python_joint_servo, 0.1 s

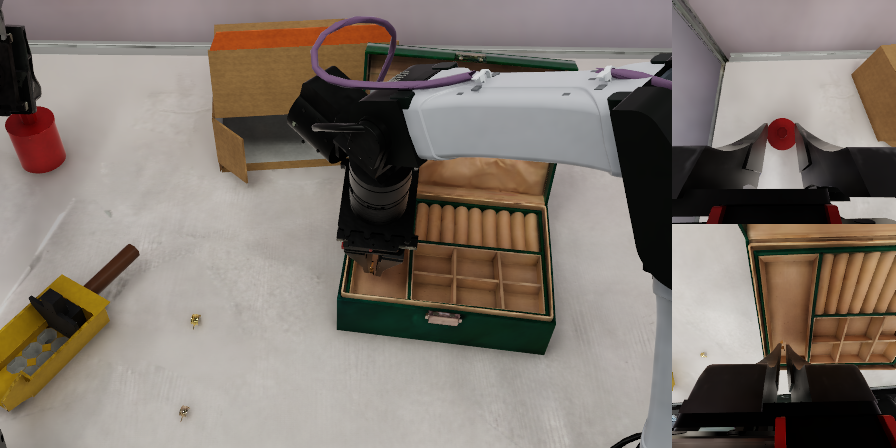R joints 47 106 78 -47 18 51, 276 -47 69, 39 -3 -92, -11 -99 -1, 7. L joints 12 106 63 18 15 7, 510 396 120, 92 -2 -40, -3 -100 0, 39. Camera -246 -5 699, 67 0 -74, 1 -100 1
right.servo_j([0.812, 1.852, 1.356, -0.822, 0.313, 0.892])
right.gripper.move(0.007)
left.servo_j([0.214, 1.853, 1.102, 0.321, 0.253, 0.119])
left.gripper.move(0.039)

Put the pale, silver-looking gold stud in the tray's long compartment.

right.servo_j([0.802, 1.839, 1.311, -0.740, 0.349, 0.879])
right.gripper.move(0.000)
left.gripper.move(0.040)
